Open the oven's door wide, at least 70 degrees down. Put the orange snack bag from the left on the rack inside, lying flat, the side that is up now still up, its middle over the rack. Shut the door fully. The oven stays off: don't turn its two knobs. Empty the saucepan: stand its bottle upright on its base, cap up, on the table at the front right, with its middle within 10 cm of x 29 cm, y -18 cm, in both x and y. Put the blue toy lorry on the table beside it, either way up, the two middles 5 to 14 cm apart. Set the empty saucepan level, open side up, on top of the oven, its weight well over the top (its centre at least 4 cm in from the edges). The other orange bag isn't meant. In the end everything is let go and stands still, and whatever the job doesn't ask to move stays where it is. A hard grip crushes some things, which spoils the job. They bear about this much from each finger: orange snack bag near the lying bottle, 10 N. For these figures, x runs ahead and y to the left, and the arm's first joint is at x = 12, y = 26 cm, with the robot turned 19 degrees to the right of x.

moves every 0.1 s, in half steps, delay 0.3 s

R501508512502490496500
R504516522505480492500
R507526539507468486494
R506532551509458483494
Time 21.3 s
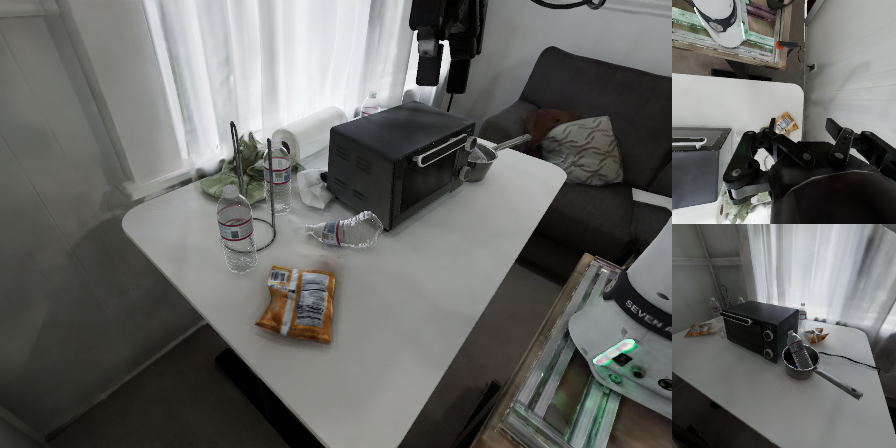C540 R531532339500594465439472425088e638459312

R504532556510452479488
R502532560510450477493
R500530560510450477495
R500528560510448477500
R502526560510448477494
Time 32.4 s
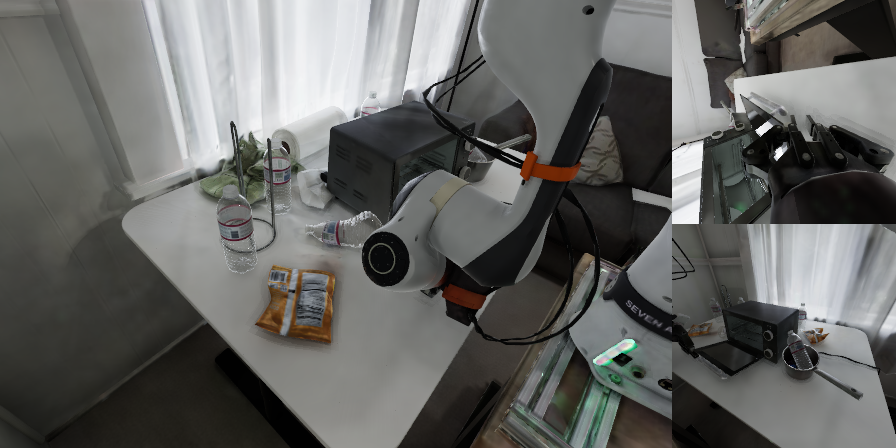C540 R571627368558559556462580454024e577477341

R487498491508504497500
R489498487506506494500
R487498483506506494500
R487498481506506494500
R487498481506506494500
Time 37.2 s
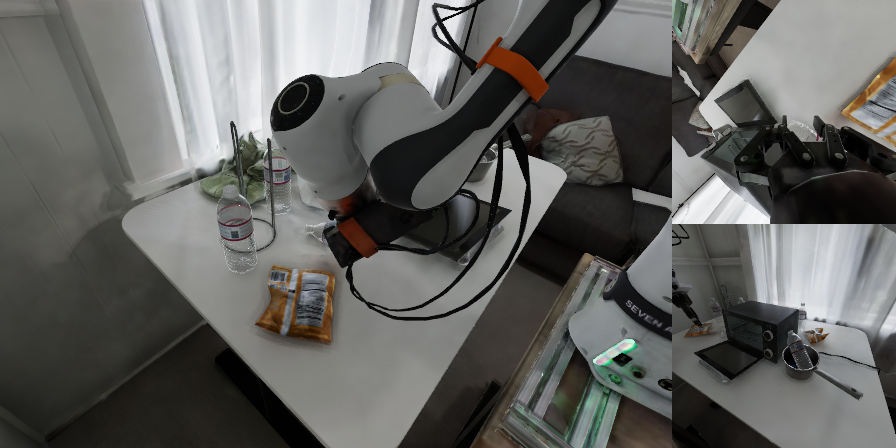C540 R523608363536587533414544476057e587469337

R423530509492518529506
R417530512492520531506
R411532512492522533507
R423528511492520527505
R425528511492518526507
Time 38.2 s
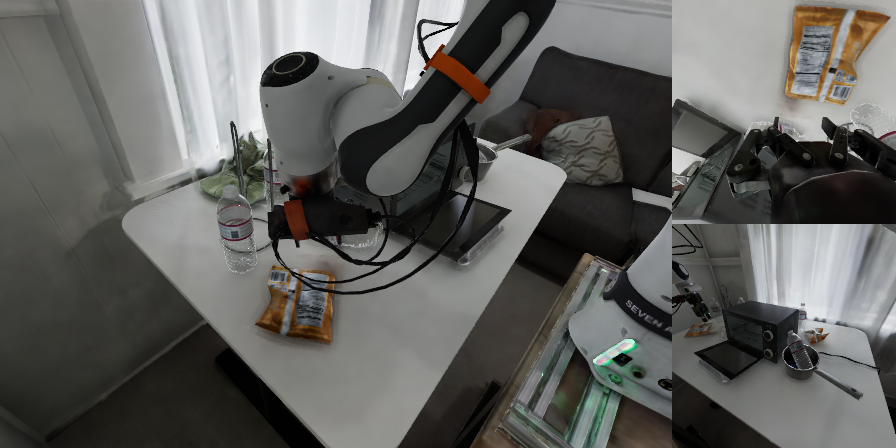C540 R497614366509597521401510497077e581474342

R475530516497504508500
R479530517498502506500
R481528517498500506500
R481528517498500506500
R481526517500500506500
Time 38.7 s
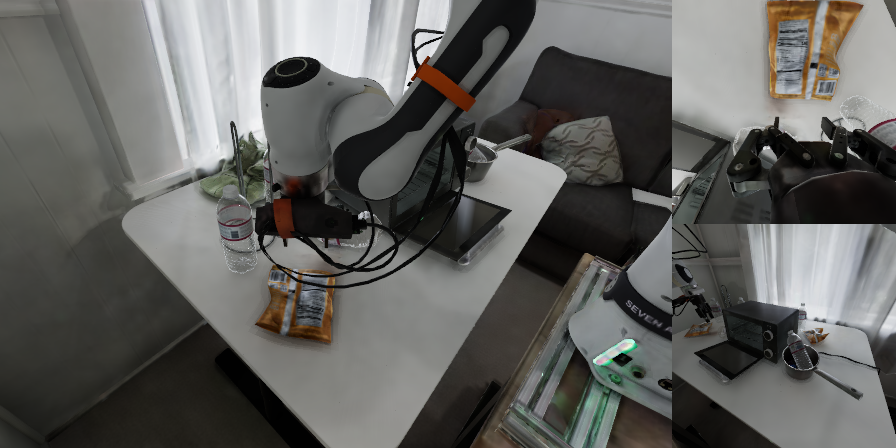C540 R492617367504598519400504502076e579476344

R485522513
R485518509
R487514507
R487512507
R489512507
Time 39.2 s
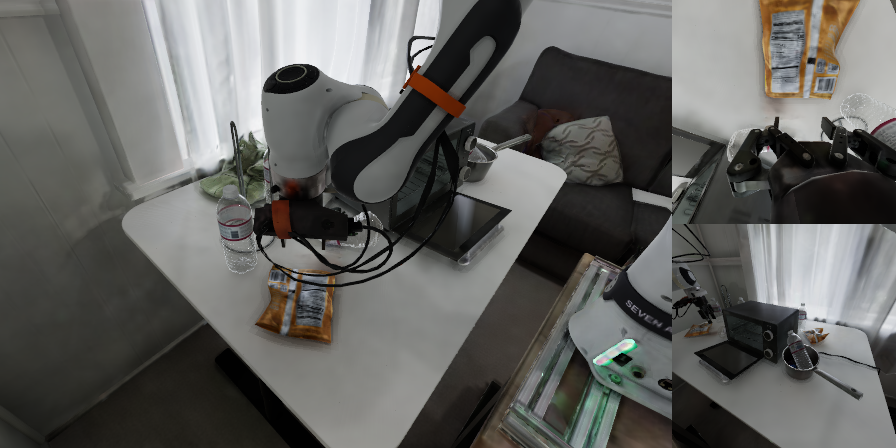C540 R491619369503598518400502503076e577477345

R489512507
R491510507
R494508506
R496504504
hold
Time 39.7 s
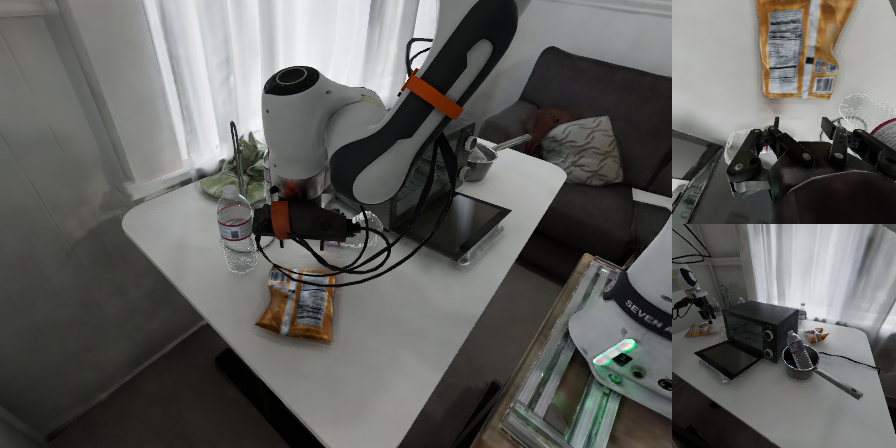C540 R490620369502598518400501503076e577478345

hold
hold
hold
hold
hold
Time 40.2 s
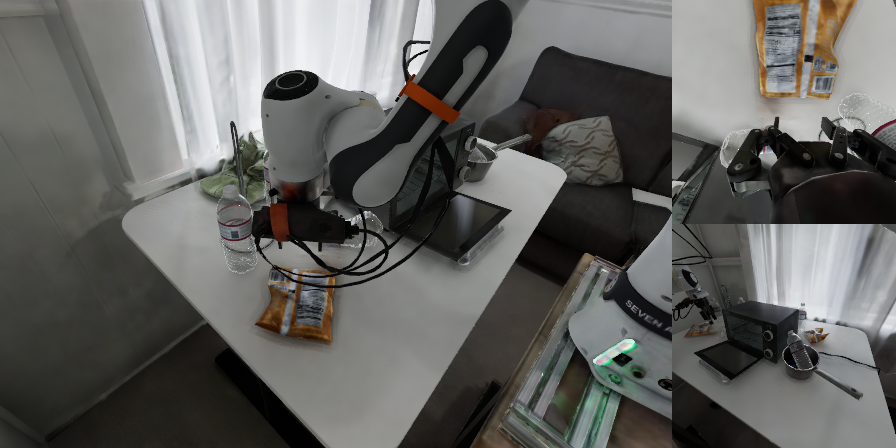C540 R489621370501598519400501502076e575480346

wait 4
R504520500
R504544500498502500500
R504558498
R502568498
R500566494
R495558492
R489540481
R488526475
R482514467502494500500
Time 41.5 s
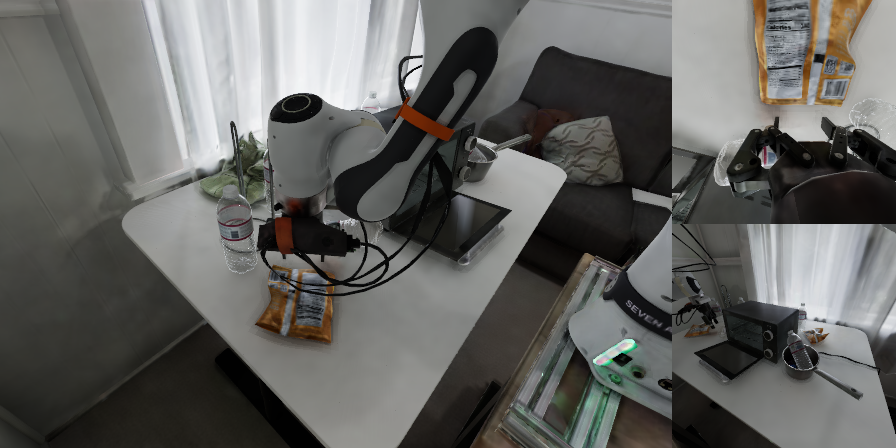C540 R491630370501598517400501504076e572483348

R481506463502488500500
R475504456500478500500
R473504452496470500500
R472506446494462500500
R472506444494458500500
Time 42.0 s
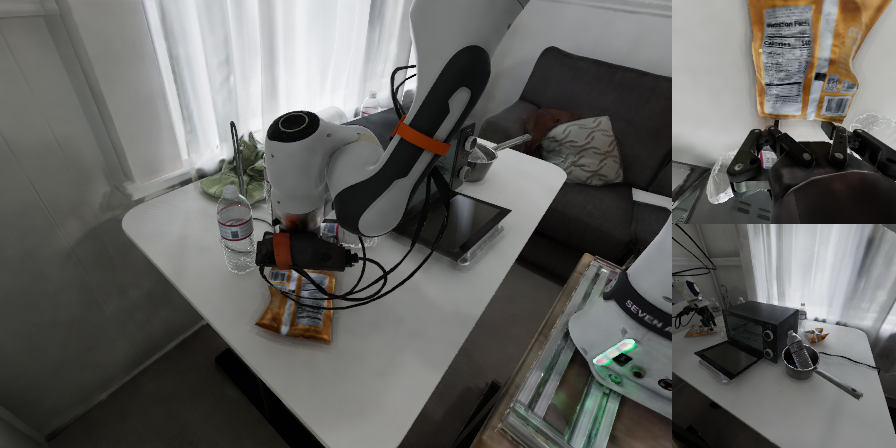C540 R489633364501598517400501500076e570485347

R474508442492456497500
R476508440492454497500
R480508440492454497500
R482508441492454497500
R488506439492454497500
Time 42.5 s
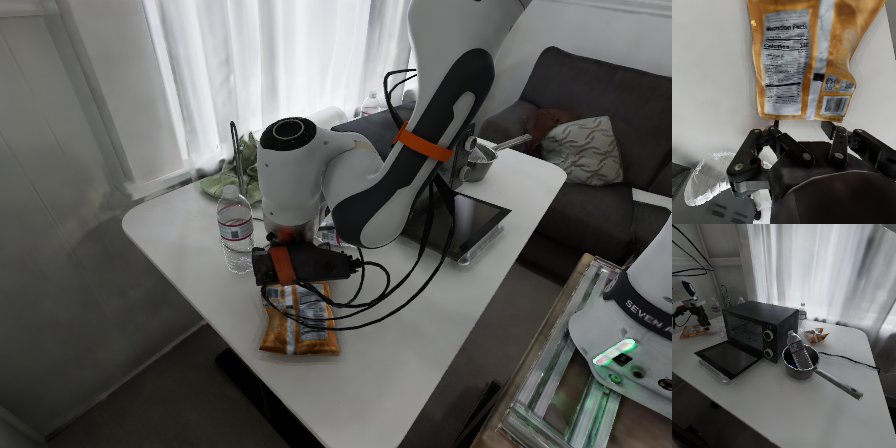C540 R486633354497599514402500478076e569485346

R492506437490456495500
R507506432488466495500
R523506427486474493500
R538508424485484491500
R550506421483490489500
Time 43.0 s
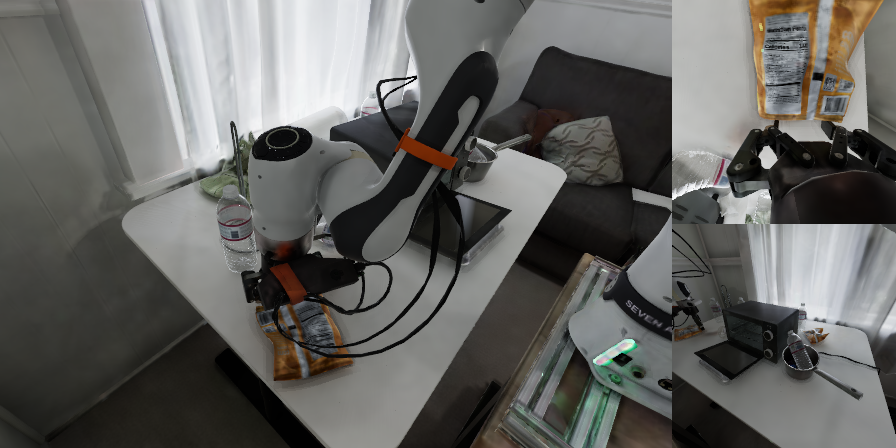C540 R483633343496599509411500455076e568486345

R556504420483494489500
R560500420483496489500
R562496420483496489500
R562494422483496489500
R562490424483496489500
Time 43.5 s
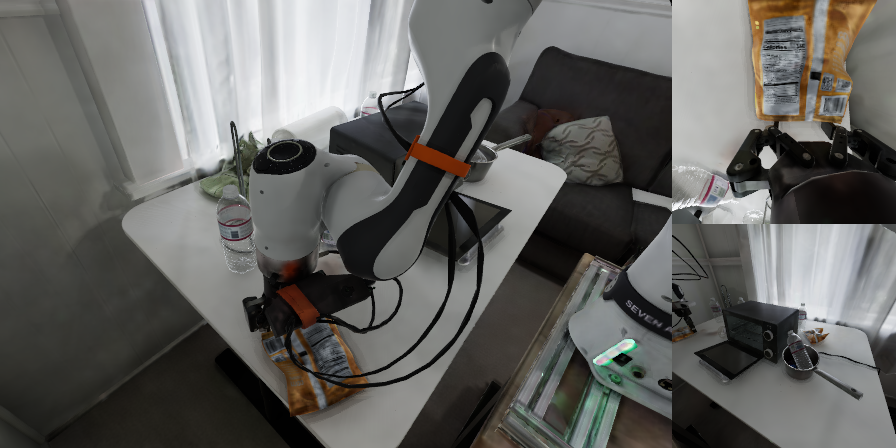C540 R489635329499600501413500450076e568486345

R561488426485496489500
R555486428487486491500
R547486429489474491500
R536486452492478493500
R529488458494474494500
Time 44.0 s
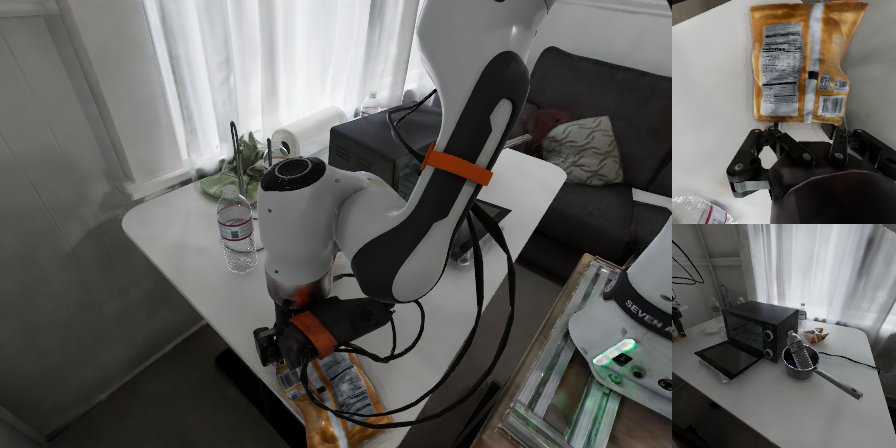C540 R496635314504600492414500449076e569485345

R527490464496470494500
R526492472496474494500
R524494470498474494500
R524496472498476494500
R524498472498476494500
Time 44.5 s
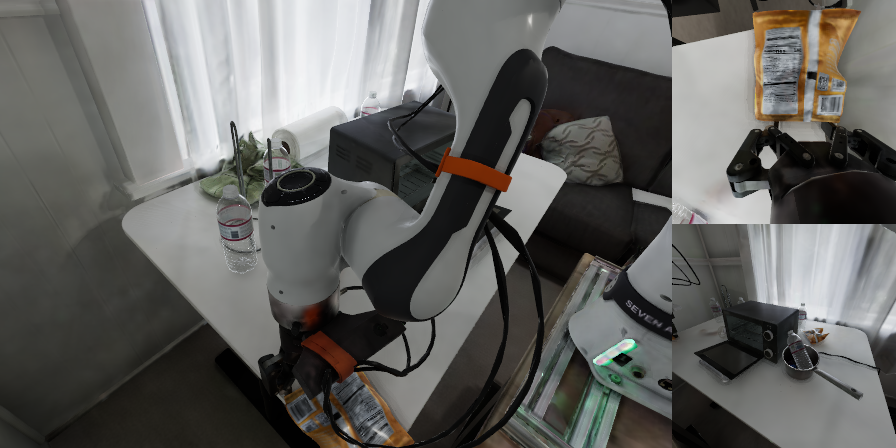C540 R499634306506599490423499436076e569485344

R522498477500480494500
R522500477500480494500
R522500479500480494500
R520502477500480494500
R520502477500480494500
